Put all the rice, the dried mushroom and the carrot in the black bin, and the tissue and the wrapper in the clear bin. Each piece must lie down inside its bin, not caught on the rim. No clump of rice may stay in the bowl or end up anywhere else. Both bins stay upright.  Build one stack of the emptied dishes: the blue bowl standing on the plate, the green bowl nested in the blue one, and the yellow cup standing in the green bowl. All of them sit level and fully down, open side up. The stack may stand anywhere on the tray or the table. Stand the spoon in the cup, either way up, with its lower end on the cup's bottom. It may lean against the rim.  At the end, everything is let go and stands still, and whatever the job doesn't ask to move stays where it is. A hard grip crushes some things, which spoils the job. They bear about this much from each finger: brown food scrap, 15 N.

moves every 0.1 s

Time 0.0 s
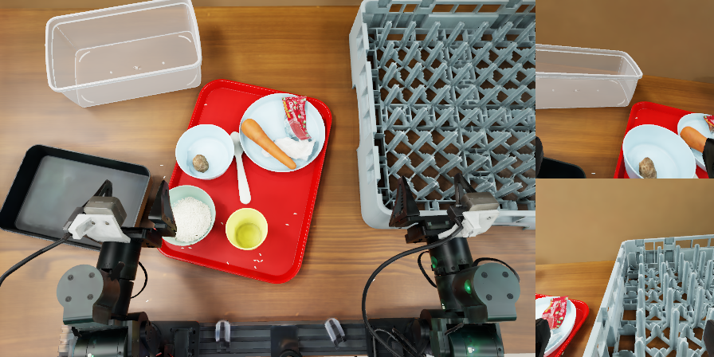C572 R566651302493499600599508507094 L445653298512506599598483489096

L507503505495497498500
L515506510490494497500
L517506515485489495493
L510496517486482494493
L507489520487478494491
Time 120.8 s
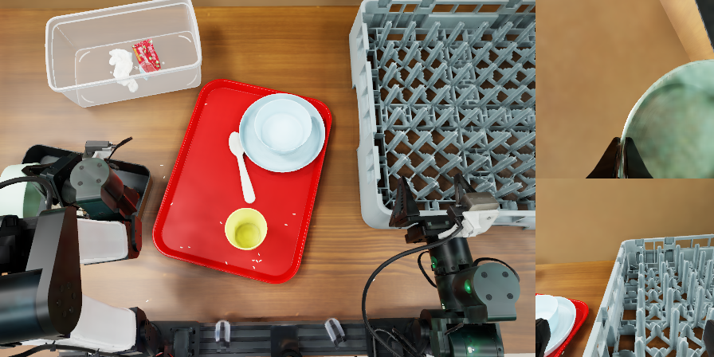C572 R566651302493499600599508507094 L396658308406512533494587452004

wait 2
L500497501
L500497501
L500497501
L500497501
L500497501
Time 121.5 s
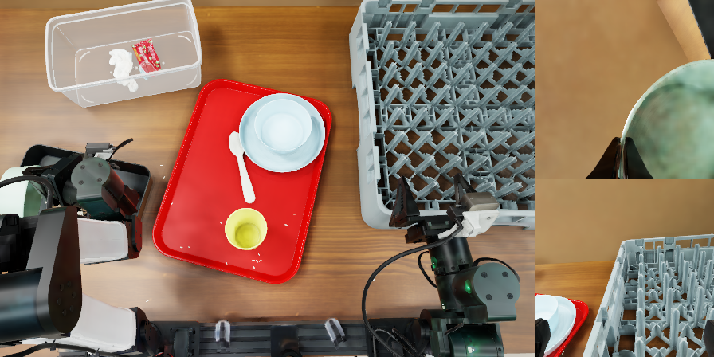C572 R566651302493499600599508507094 L396659307406513532495586450004

L500497501
L500498501
hold
hold
hold
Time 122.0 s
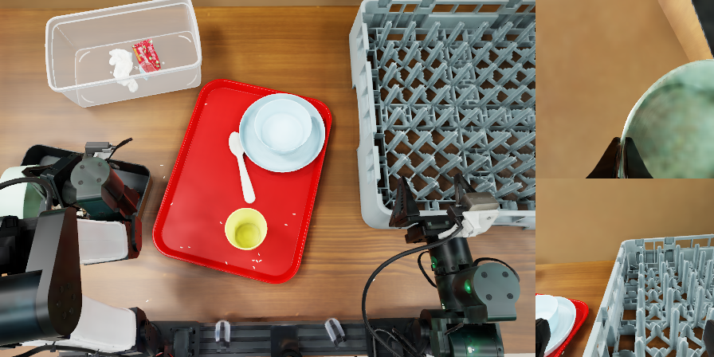C572 R566651302493499600599508507094 L396658307406513532495587451004

L506496503501500497496
L512493506501500494496
L515484509506499492496
L515480510511498491496
L515480509512497490496
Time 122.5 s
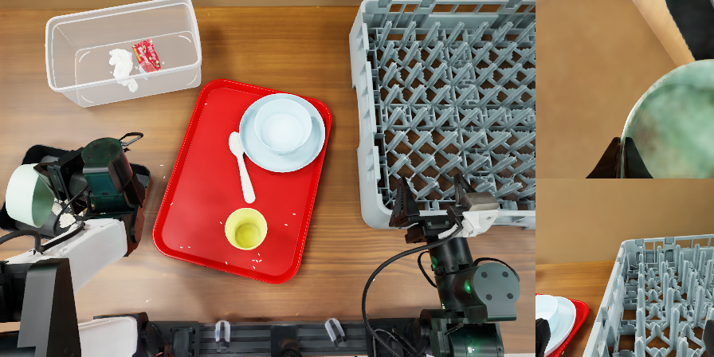C572 R566651302493499600599508507094 L401658309409525532502582442004

L516481509512496490496
L517480511513496489496
L518479512514495488496
L520478513515495487496
L523478516516495485496
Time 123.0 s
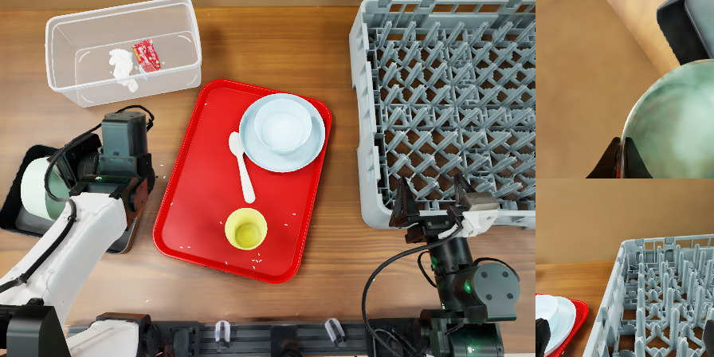C572 R566651302493499600599508507094 L409652312412538529515579440004

L529479520516495482496
L535483523515496479496
L526493520514496483496
L528500520512496482496
L532502519506496480496
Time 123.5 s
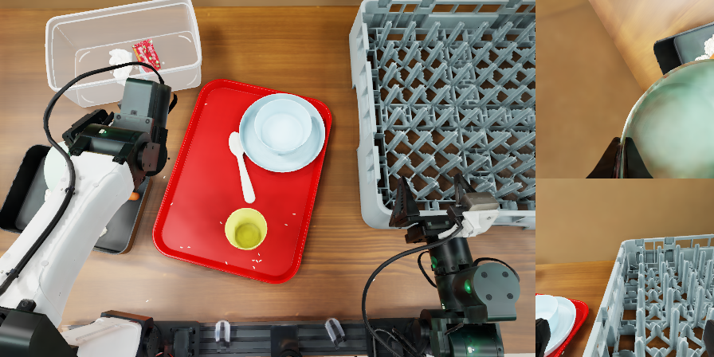C572 R566651302493499600599508507094 L420645316421554530533578448004

L530502519505497483496
L533503521507497481496
L537507520504497480496
L533508518503498482496
L536510519503498481496
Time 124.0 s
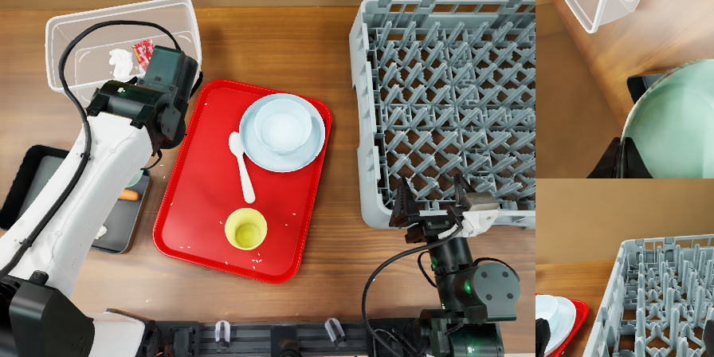C572 R566651302493499600599508507094 L433644323435569532552571453004

L538511518501498480496
L535512517500499482496
L537513518500499481496
L540513518499499480496
L536512516499499482496
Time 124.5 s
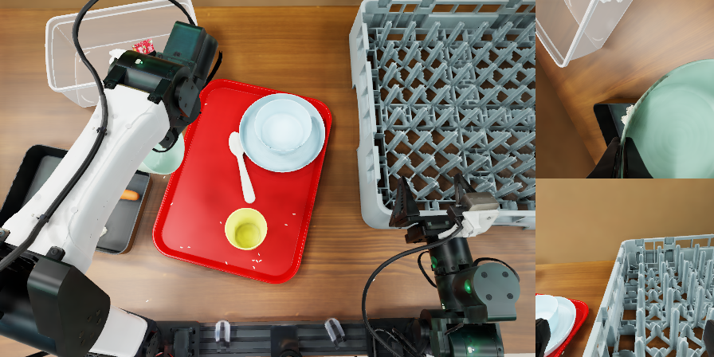C572 R566651302493499600599508507094 L446646329452581532567558454004

L538513516499499481496
L540513517499499480496
L537513515498499483496
L539514515498500482496
L542514516498500480496
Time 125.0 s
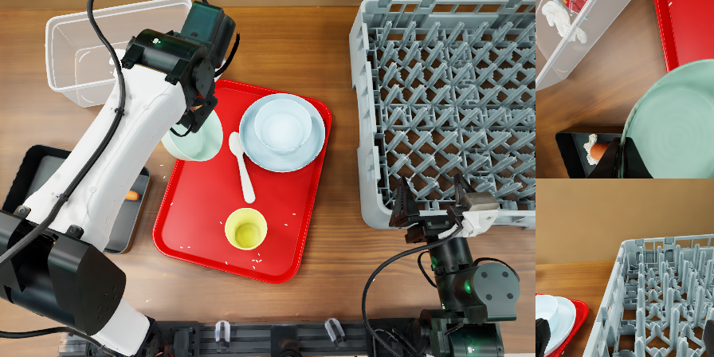C572 R566651302493499600599508507094 L459649334471590533579542456004

L537513514497500482496
L540513515497500481496
L543513517498500480496
L539512515498500482496
L541513516498501481496
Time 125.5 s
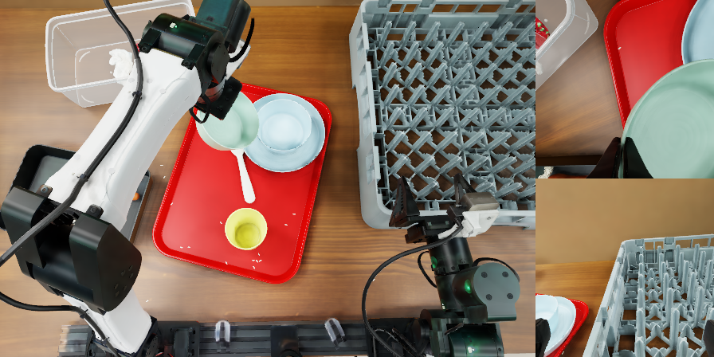C572 R566651302493499600599508507094 L472651339491594532587523456004

L544512518498501479496
L540511517498501481496
L542514516498501480496
L545516517498501478496
L537514513498501482496
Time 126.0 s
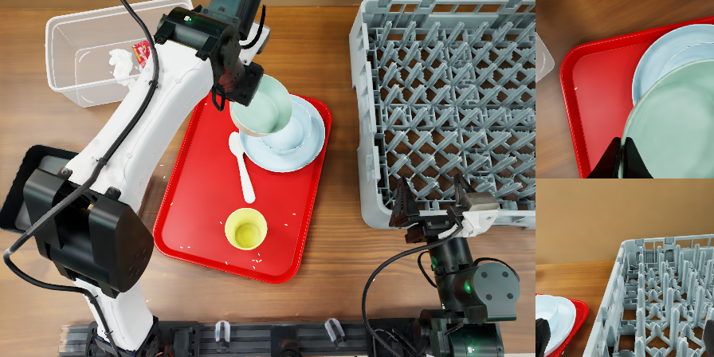C572 R566651302493499600599508507094 L485654345513593534590503457004

L534521510497501480496
L532524510498501479496
L525528504495501483496
L514535495492502488496
L508535496494502491496
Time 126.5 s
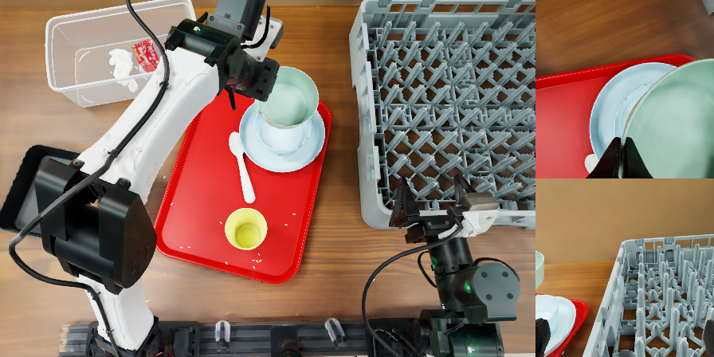C572 R566651302493499600599508507094 L495659349532587537589486456004

L503536495494501493496
L500531496494501494496
L499525498495500495496
L499523498496501495496
L499524498496501496496
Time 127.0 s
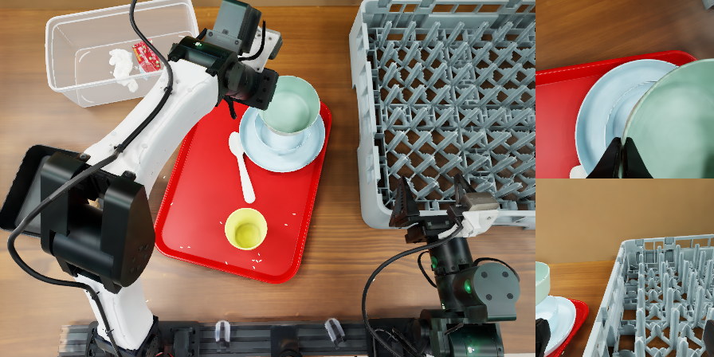C572 R566651302493499600599508507094 L496666349537586535588480456004

L498524497496501496496
L498522497496501496496
L498521497496501497496
L498517497496500498496
L498515498497500498496
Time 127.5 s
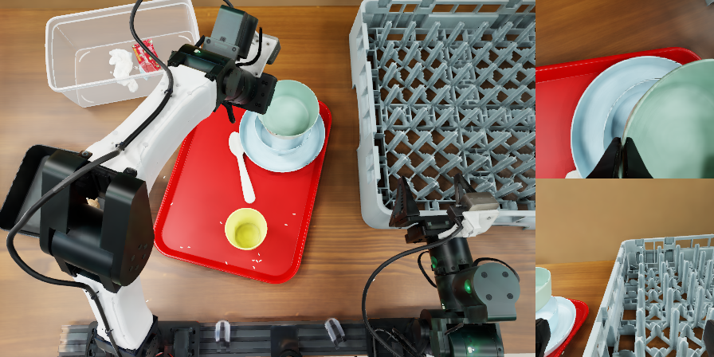C572 R566651302493499600599508507094 L496669349539585535587477456004

L498514498497501498496
L498514498497501498496
L498513498497501499496
L498513498497501499496
L498511498497501499496
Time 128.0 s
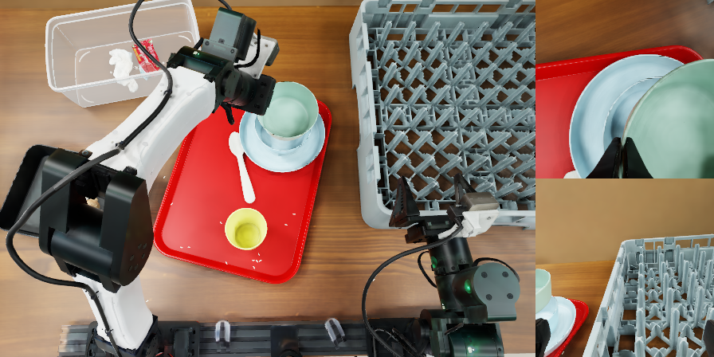C572 R566651302493499600599508507094 L496670348540585534587476457004

L499510499
L500508499
L501505499
hold
hold
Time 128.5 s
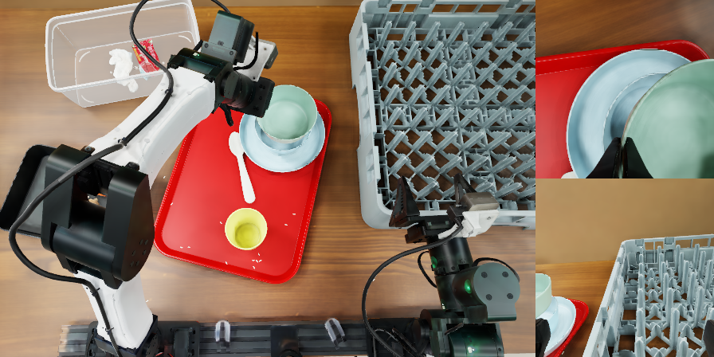C572 R566651302493499600599508507094 L495672348541585532587474457004

hold
L499508501
L499515501499500500496
L498518499
L497517498
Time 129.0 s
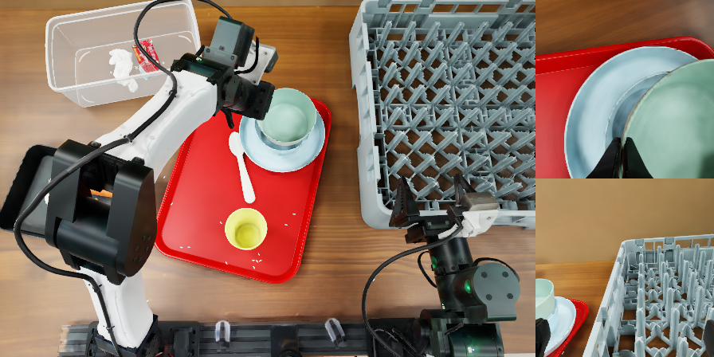C572 R566651302493499600599508507094 L495677348541586531586474457004

L497512499
L497510500
L497509500
L498508499
L499508499
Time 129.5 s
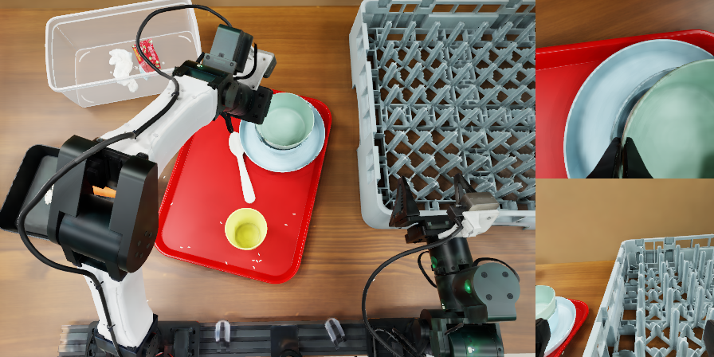C572 R566651302493499600599508507094 L495681348541585531586474457004

L499508500
L499508499
L498505499
L499502499
L499500500499500500533
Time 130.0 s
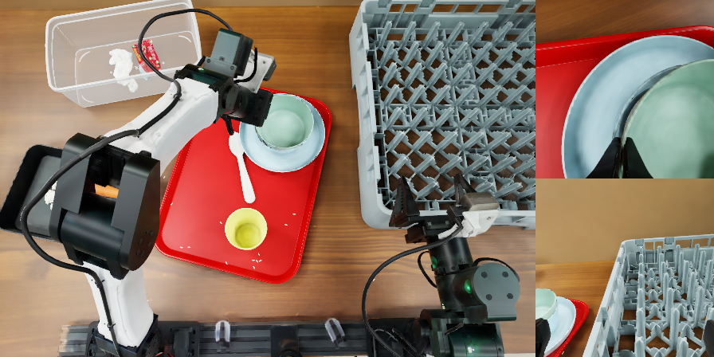C572 R566651302493499600599508507094 L495683348541586531586474457009

L499500500499500500533
L499500500499500500521
hold
hold
hold
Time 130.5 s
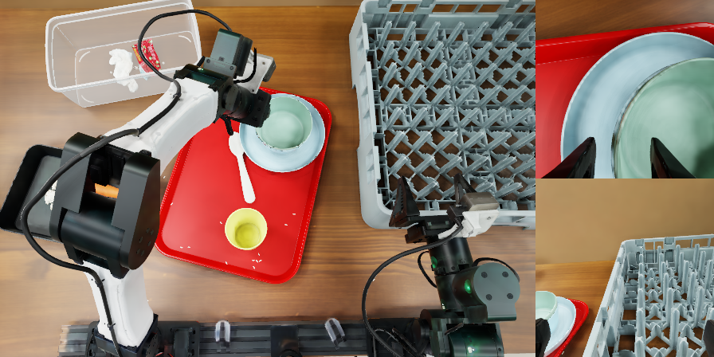C572 R566651302493499600599508507094 L495683348542586530586473457033

L500498502
L500498502
L500497503
L501497503
L501497503
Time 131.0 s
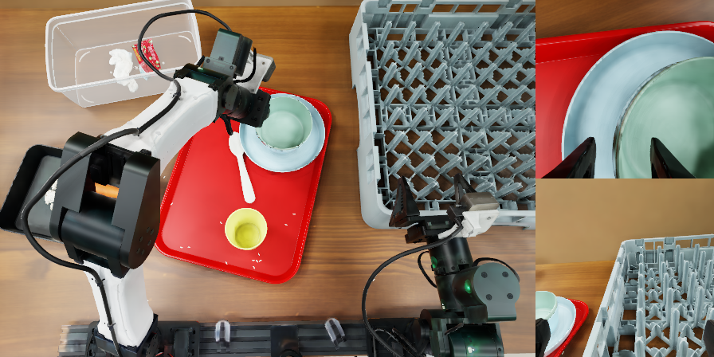C572 R566651302493499600599508507094 L495683348541586530586473457033

L501498502
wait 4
L500486501504500499500
L501471502507500498500
L500460494508500498505
L499449486510501499505
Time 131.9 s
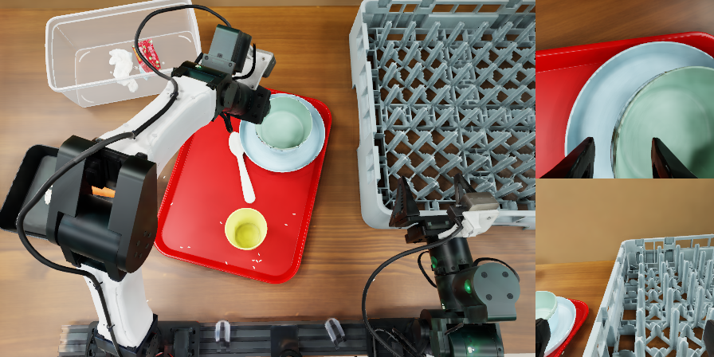C572 R566651302493499600599508507094 L495678348543584533586474456035

L496457471507503501514
L493475458502504505512
L493491451499504508506
L494496449498505508512
L493493450499505508512
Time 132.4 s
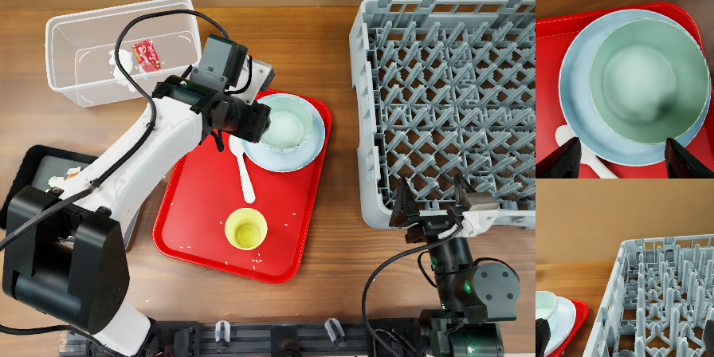C572 R566651302493499600599508507094 L492669334540586531585478452053

L492491452500505508506
L492491452500505508511
L491493452500504509511
L491494452500504509507
L490495452500504509512
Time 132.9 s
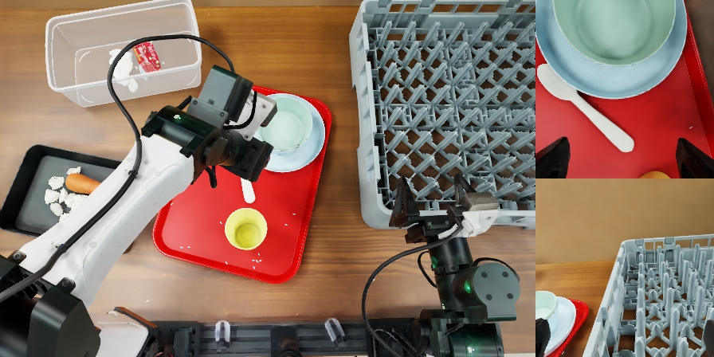C572 R566651302493499600599508507094 L491664315535590526582483446067

L489496452499504508512
L489496453499503508506
L489497453499503508512
L489498455499503508512
L489499459499502508507
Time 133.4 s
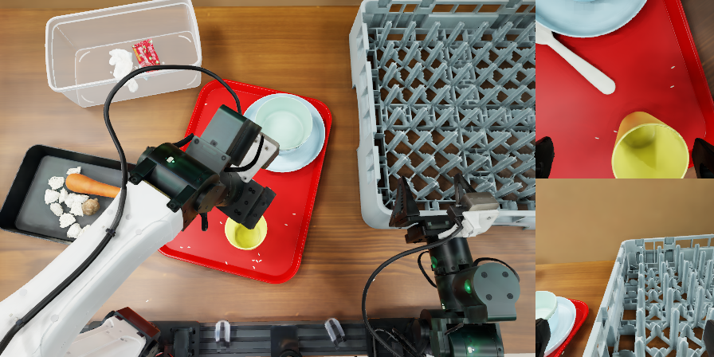C572 R566651302493499600599508507094 L488661297528594519579489439083

L490501469500500506500
L491505474501499506511
L491508476500499505511
L491510477500499505506
L491509481500499505500
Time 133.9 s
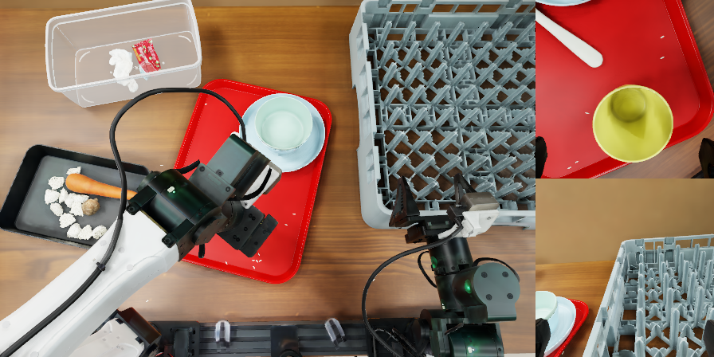C572 R566651302493499600599508507094 L487661288524595518577492437091

L492508483500499504500
L492508485500498504500
L492508485500498504500
L492508485500499504500
L491507486500499503500
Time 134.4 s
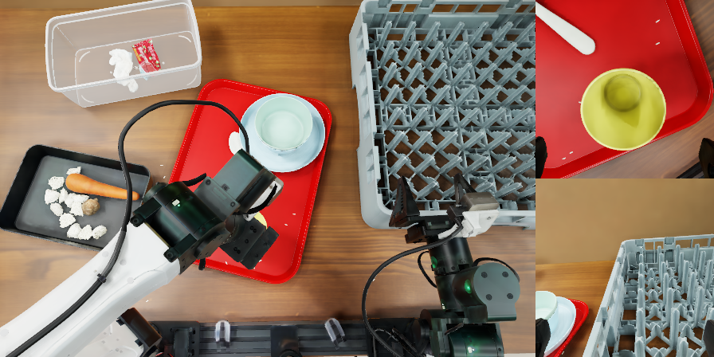C572 R566651302493499600599508507094 L487662284522596517577493436091

L491507488500498503500
L492506491501498503500
L493506493501498503500
L492505494
L492505494
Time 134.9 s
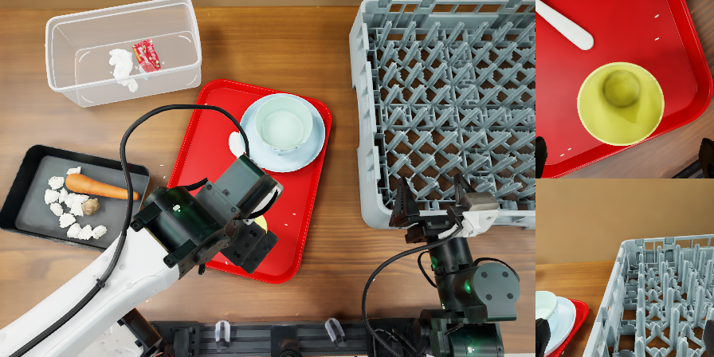C572 R566651302493499600599508507094 L487663283521596517577494436092

L492505494
L494504496
L497502498
L498501499
hold
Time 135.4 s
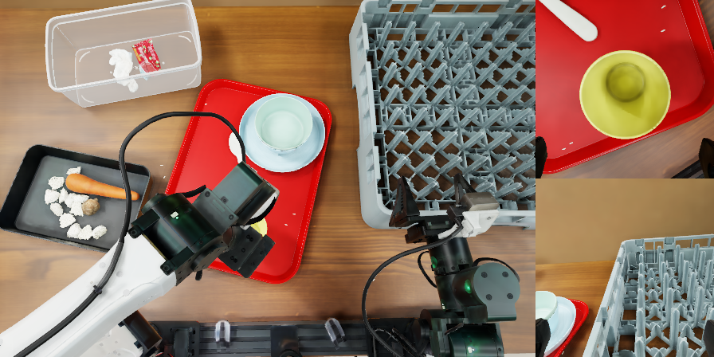C572 R566651302493499600599508507094 L485664282519597518578496437092

hold
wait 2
L503512503
L506523507
L507530509
L506533508
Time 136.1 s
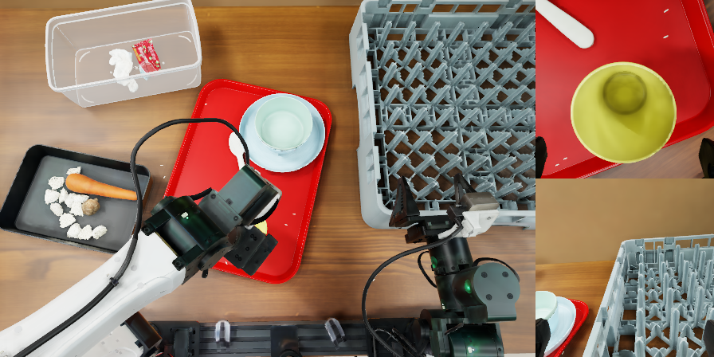C572 R566651302493499600599508507094 L487670283520596519578496437092

L504532507
L504531507
L503525506
L502519505
L501511503
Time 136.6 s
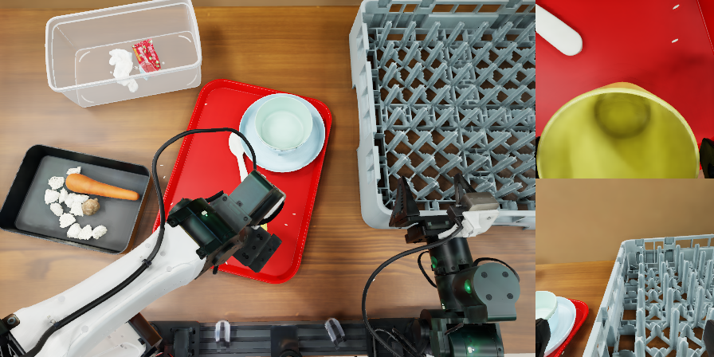C572 R566651302493499600599508507094 L489680285519596518578496437092

L500507501
L500504501499501500491
L501503502499501499491
L502502503500501499483
L501502503500501499483
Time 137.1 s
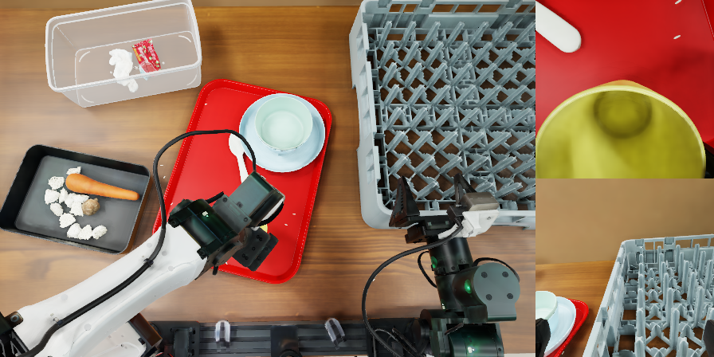C572 R566651302493499600599508507094 L488681285519597518578496437078

L501502503500501499483
L501502502499501500483
L501502501499501500491
L501502501499500500491
L501502501499500500491
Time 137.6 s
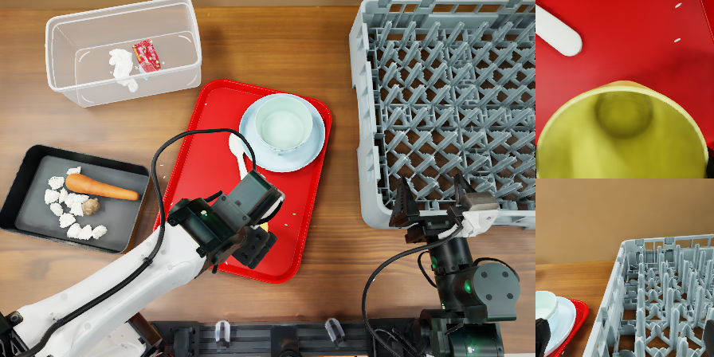C572 R566651302493499600599508507094 L488681285520596518577496437076

L500502501
L502493502503500498490
L503485504506500495490
L505468506511500491490
L507454507515500486490
L505463505512500489490
L503479502506500494490
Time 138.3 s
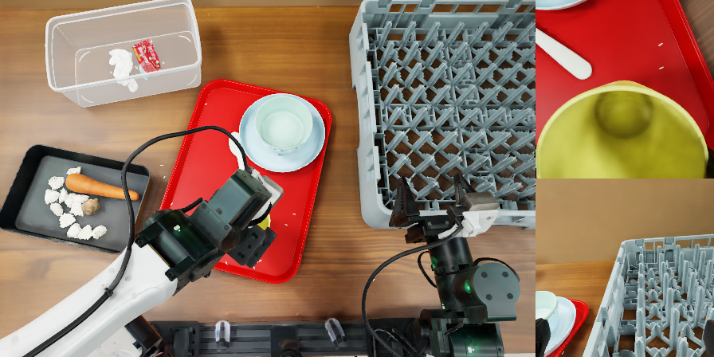C572 R566651302493499600599508507094 L490671287531591529577494436076

L501492501
L501494501
L501494501
L501494501
L501494501
L501494501
L501495501
L501496501
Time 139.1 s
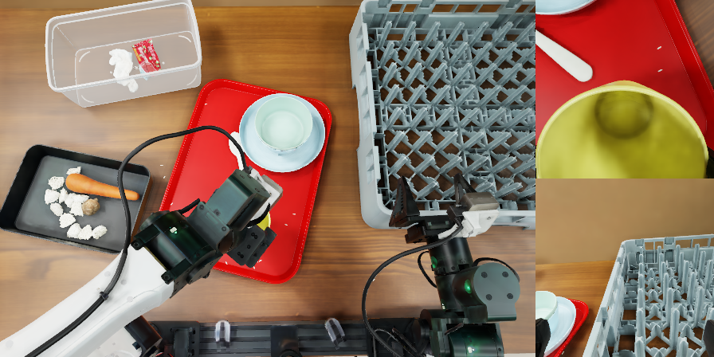C572 R566651302493499600599508507094 L490670287532590530577494436076

L501497501
L501497501
L502497501
L502497501
L502497501
L502498501
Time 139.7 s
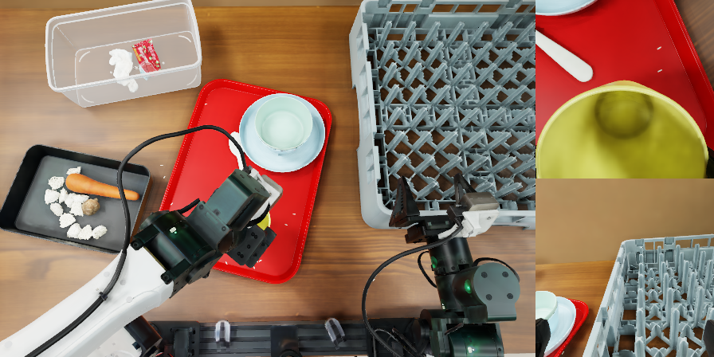C572 R566651302493499600599508507094 L490670287532590530577494436076

hold
hold
hold
L504494513499500501490
L508489527
L510488535498500502490
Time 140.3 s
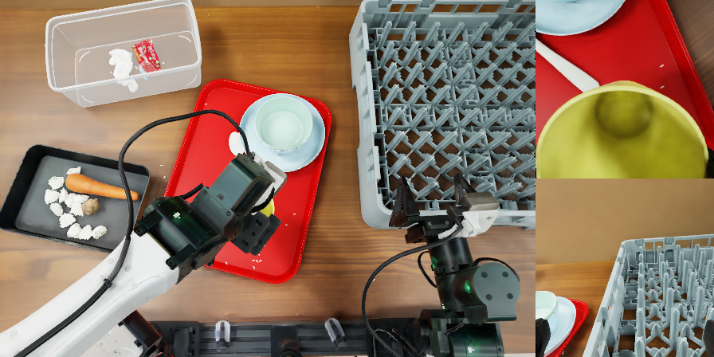C572 R566651302493499600599508507094 L492666293531590531578495438076

L509491534496502504490
L509492534496503504490
L510492534496503503490
L510493534496503503490
L511495536496503503490
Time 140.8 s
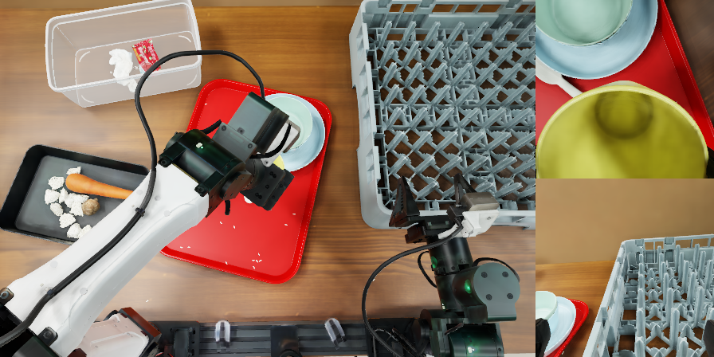C572 R566651302493499600599508507094 L496659308527592528579495438076

L511496536496503503490
L511499536496503503490
L511501538496503503490
L511503537496502503490
L510507537496502503490
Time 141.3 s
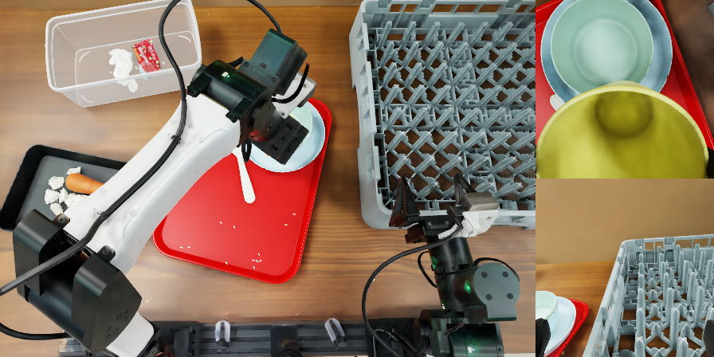C572 R566651302493499600599508507094 L501655325524594524579496438076

L510509534496502503490
L508510531496502503490
L507510525496502503490
L505514519497502502490
L503517515497502502490
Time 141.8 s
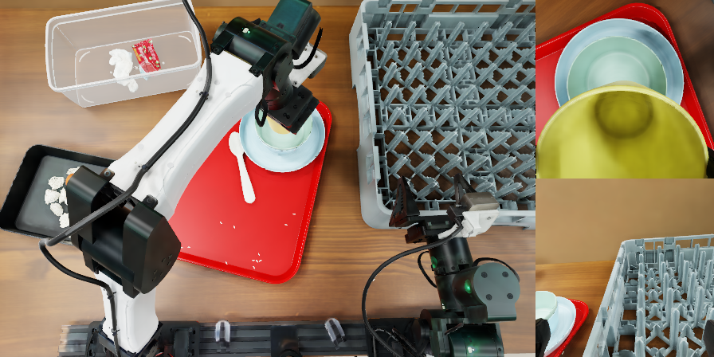C572 R566651302493499600599508507094 L505656336522595522578496438076

L501519511496502502490
L501519509496502502490
L501519507497502501490
L501518506497502501490
L501517507497502501490
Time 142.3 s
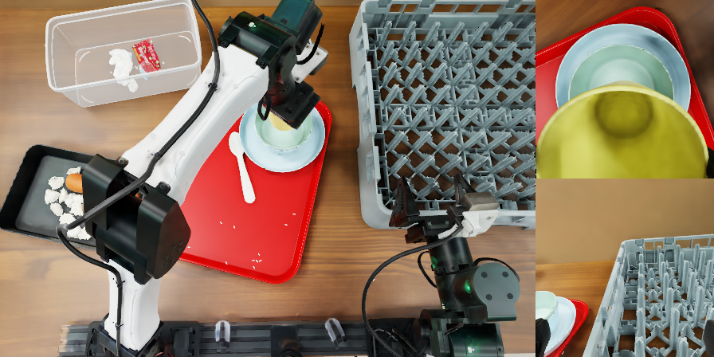C572 R566651302493499600599508507094 L506658339521595521578497438076

L501517509497501501490
L500516506497501501490
L500515502497501501490
L499513501497501501490
L499513500497501501490
L499513500497501501490
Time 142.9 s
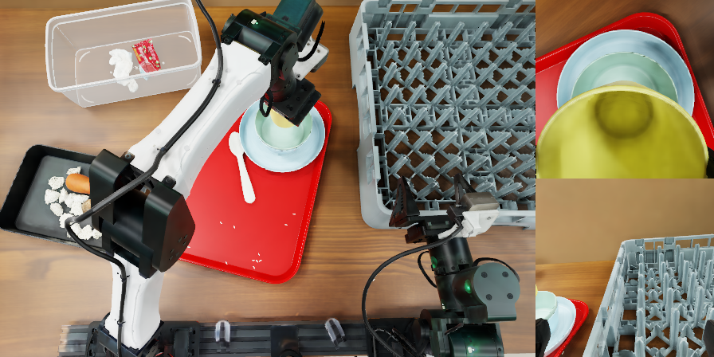C572 R566651302493499600599508507094 L506660341521595521578497438076

L499513500497501501490
L499512500497501501490
L499508500
L500503500
hold
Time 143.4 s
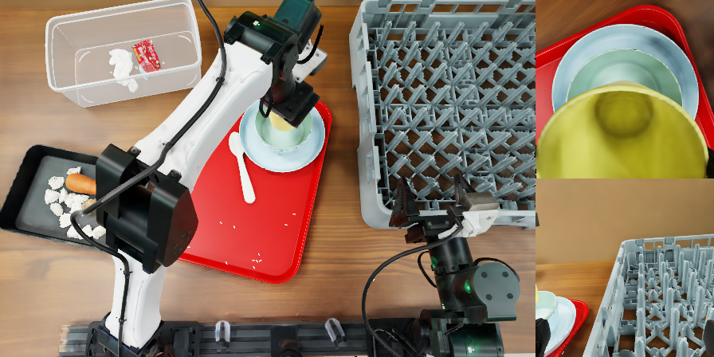C572 R566651302493499600599508507094 L506663341520596519578496437076

hold
hold
L500509499
L499518499
L497527496
L495528492498500502490
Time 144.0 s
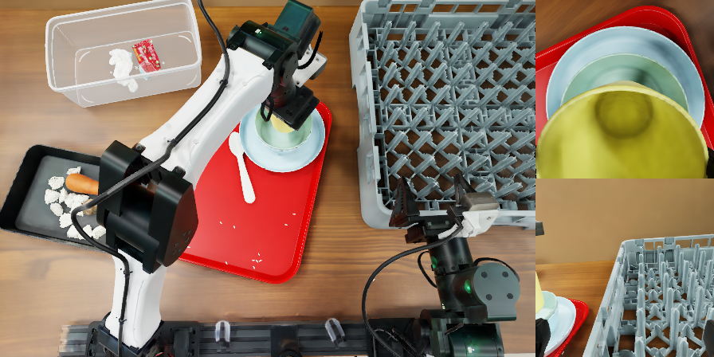C572 R566651302493499600599508507094 L507668342521596519578496437076

L495520493
L496514495
L496512495
L496511494
L496509495
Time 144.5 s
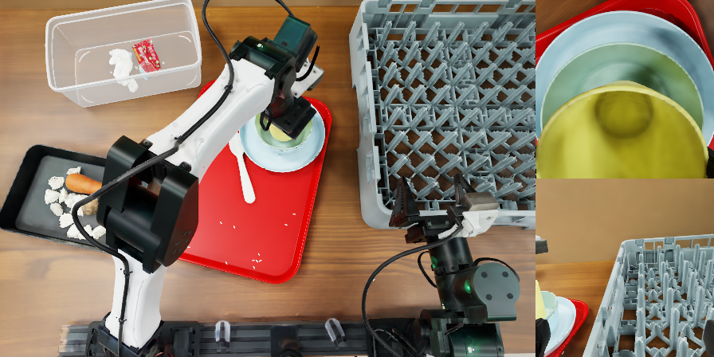C572 R566651302493499600599508507094 L506675341520596518578496437076

L496505496
L496505496
L496506496
L496506496
L496504496
